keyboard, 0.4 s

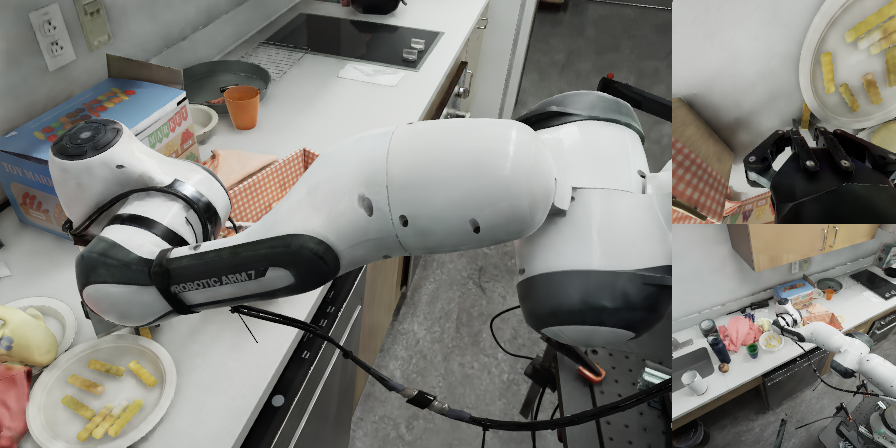R -279 607 494, -11 98 14, -85 -2 -52, 24. Camera 819, 0 65 76, 100 0 0

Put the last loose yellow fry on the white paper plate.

> f1 x24
